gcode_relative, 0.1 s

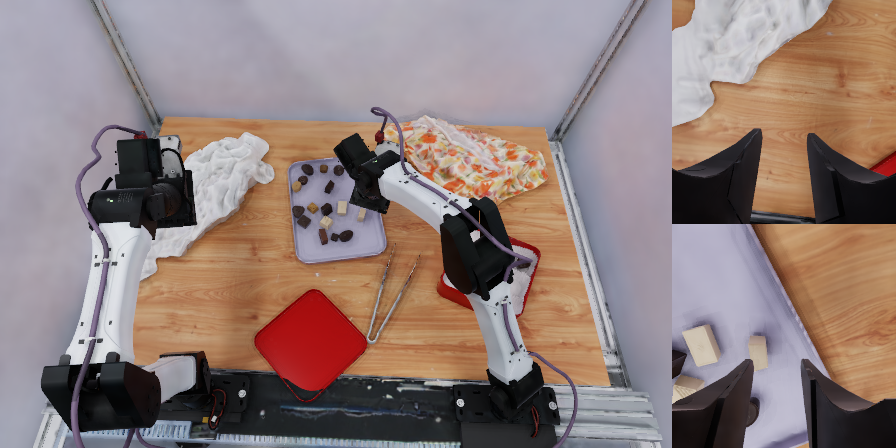R 438 -41 67, 52 -13 -84, -30 -95 -4, 36. L 288 335 239, 63 7 -77, 12 -99 0, 32. Camera -168 14 976, 51 3 -86, 4 -100 -1

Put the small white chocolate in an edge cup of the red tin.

T1 G91 G1 X0.3 Y2.2 Z-0.8 A0.0 B0.4 C0.5 S35.7
T2 G91 G1 X0.0 Y0.0 Z0.0 A0.0 B0.0 C0.0 S31.0
